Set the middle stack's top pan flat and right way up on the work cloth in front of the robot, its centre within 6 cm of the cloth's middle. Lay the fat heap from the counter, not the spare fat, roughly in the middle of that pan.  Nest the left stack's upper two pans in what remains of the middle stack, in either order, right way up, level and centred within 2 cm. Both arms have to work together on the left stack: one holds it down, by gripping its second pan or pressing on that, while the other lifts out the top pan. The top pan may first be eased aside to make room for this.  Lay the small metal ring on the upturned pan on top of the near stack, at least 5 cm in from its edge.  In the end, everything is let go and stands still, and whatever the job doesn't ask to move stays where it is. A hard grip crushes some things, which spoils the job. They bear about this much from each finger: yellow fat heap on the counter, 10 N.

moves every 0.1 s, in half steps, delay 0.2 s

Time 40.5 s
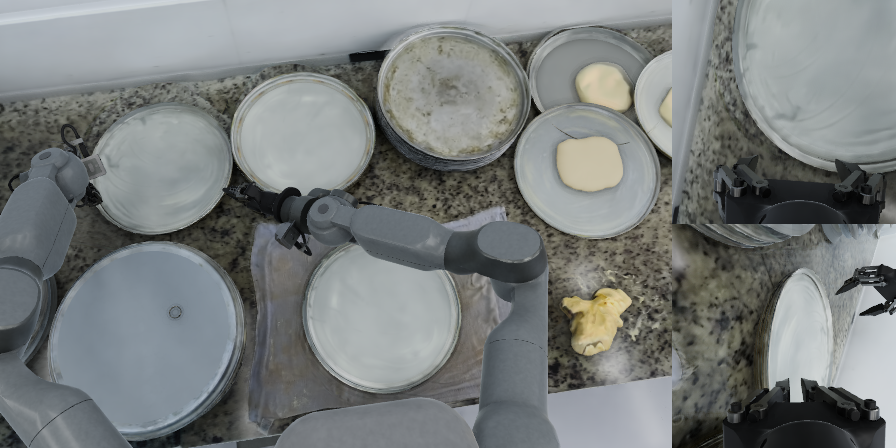C571 R436797367422550538456413522016e572722305 L357803378479588543538548421090e386690271

L496498501
hold
hold
hold
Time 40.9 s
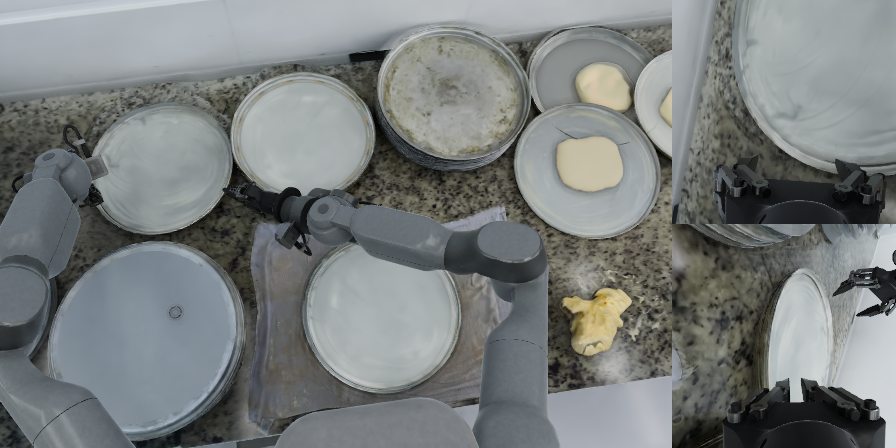C571 R436797367422550538456413522016e572722305 L356804379478587544538549422090e387692272

hold
R496520501 L502500500500500498482
R492542503 L502500500500500500482
R492554501 L498500498500500500469
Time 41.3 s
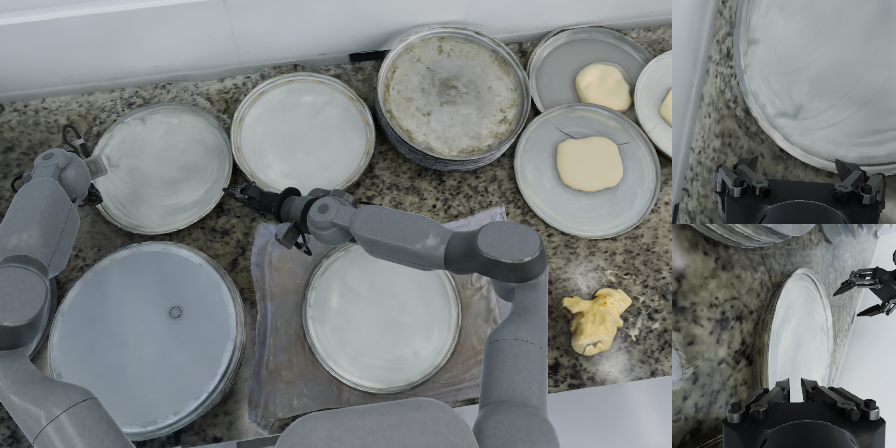C571 R436797367422549538456413522016e571722305 L356804379478587544539549422087e387692272

R494548499 L498500498500500500479
R494538501 L498500500500500500487
R498522502
R500510500 L498500500500500500481
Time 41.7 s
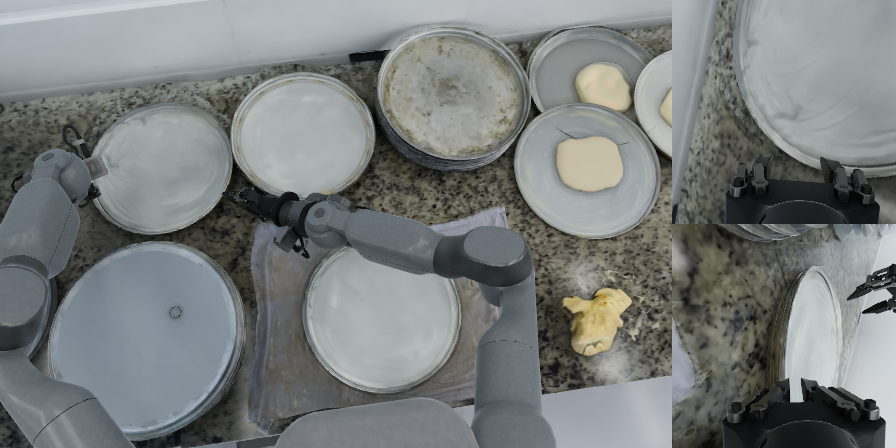C571 R434806368421549538456413522016e567726304 L356804379478587544539549422056e387692272

L500500500500500500482
L500500500500500500487
hold
hold
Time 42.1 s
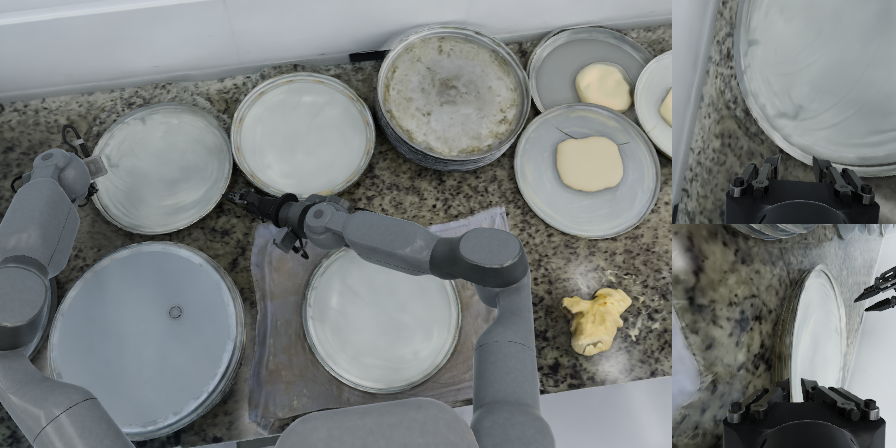C571 R434807368422549538456413522016e566727304 L356804379478587544539549422038e387692272

hold
hold
R492502503 L500500500500500500482
R485500506 L500500500500500500482
R483500506 L500500500500500500487
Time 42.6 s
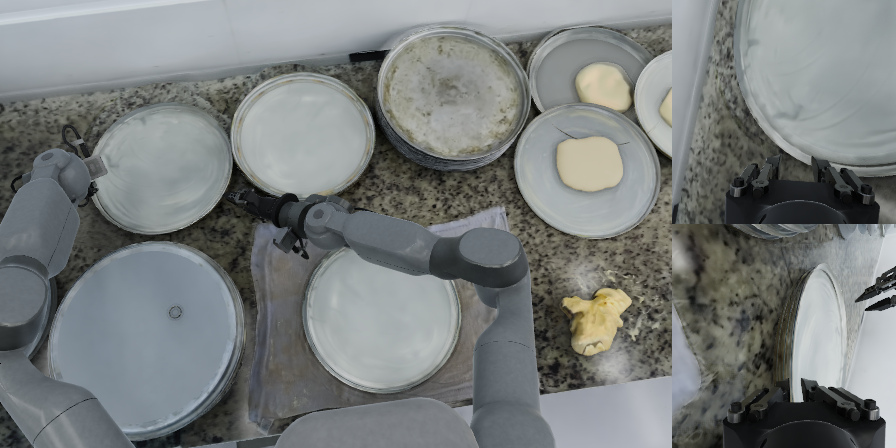C571 R434808368422549538456413522016e566727304 L356804379478587544539549422034e387692272

R487500504 L500500500500500500478
R489500505 L500500500500500500481
R489500505 L500500500500500500490
R493500505
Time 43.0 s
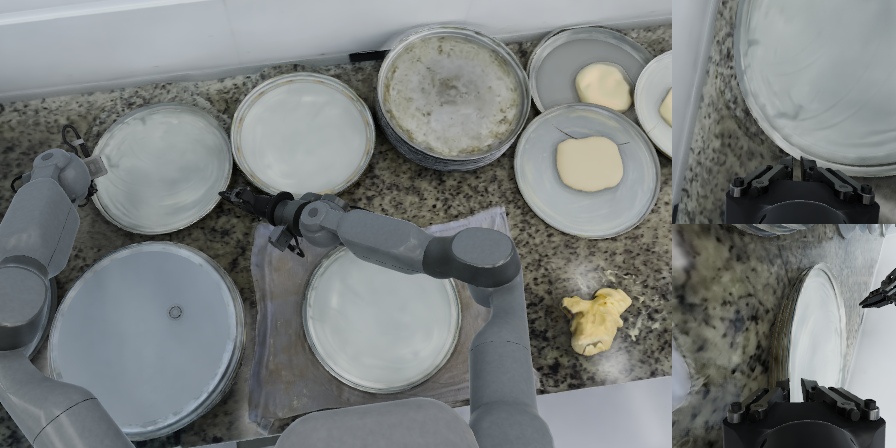C571 R431808369422549538456413522016e563727304 L356804379478587544539549422006e387692272

R496502503
R494504503
R494504503
R496500501
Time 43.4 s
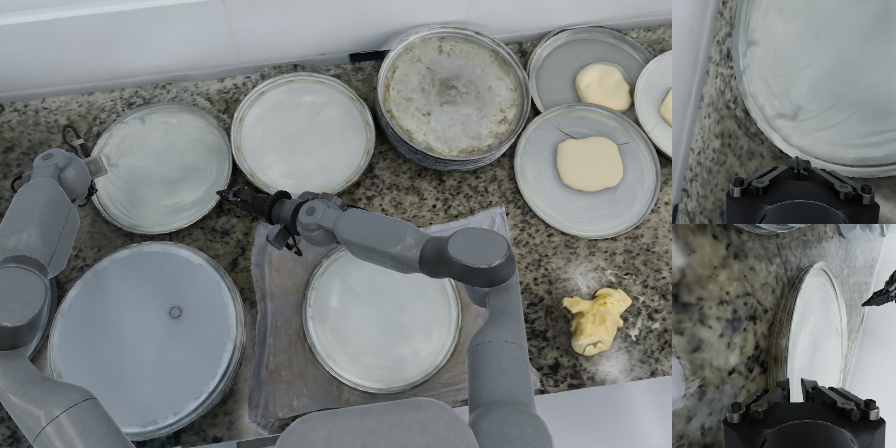C571 R430808370422550538455413522016e561728304 L356804379478587544539549422000e387692272

hold
R498496500500502502484
R498496500500502502484
R498494502500500502491
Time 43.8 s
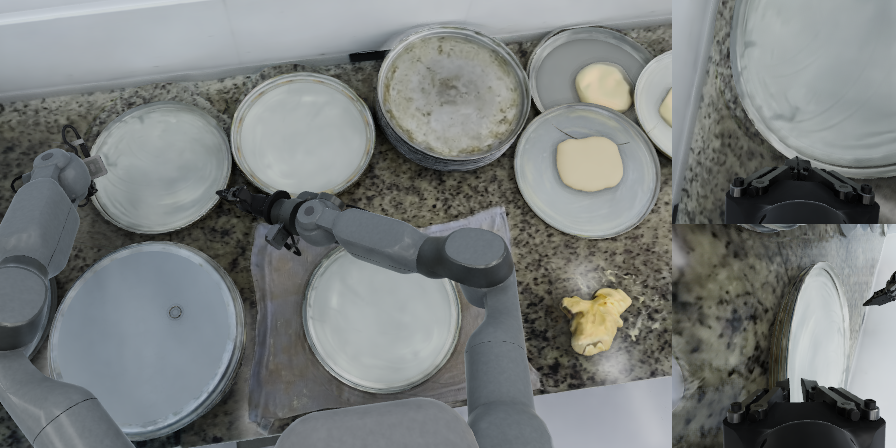C571 R430809370422550538455413522012e560728304 L356804379478587544539549422000e387692272

R498494504500500502495
R499494504500500500495
R498494504500500500495
R498494502
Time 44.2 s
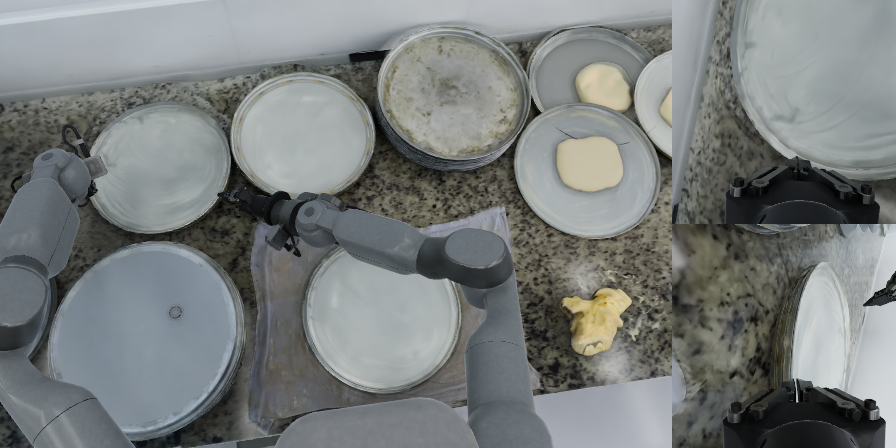C571 R430809370422550537456413523006e560728304 L356804379478587544539549422000e387692272

R500498502e502508496
Re502508496
hold
R504504499
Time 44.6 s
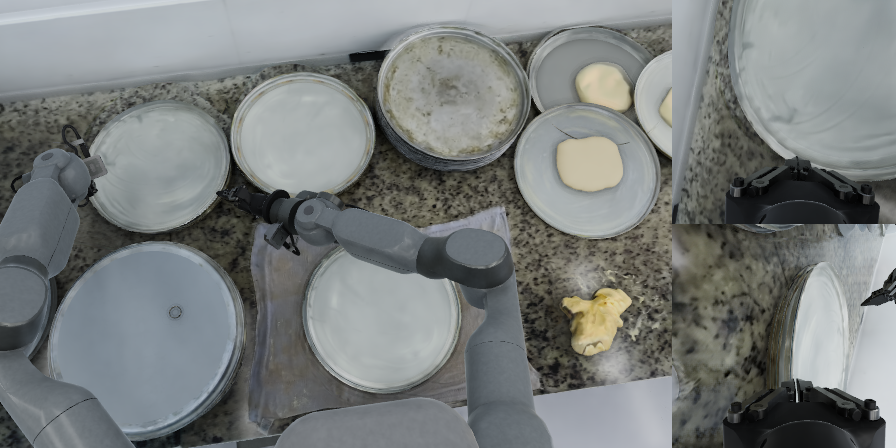C571 R429808370422549538456413522006e561729304 L356804379478587544539549422000e387692272

R504504499
hold
hold
hold
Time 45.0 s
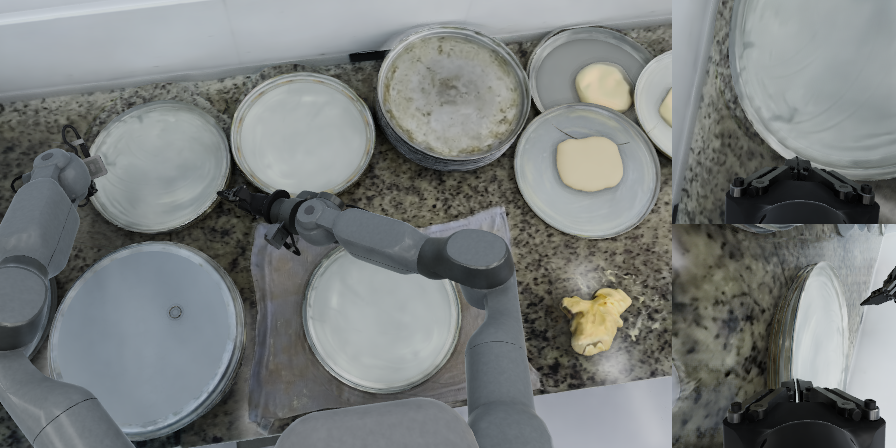C571 R429808370422549538456413522006e561729304 L356804379478587544539549422000e387692272

hold
R498490500498500498495
R498478500497500494495
R502460502495500489495
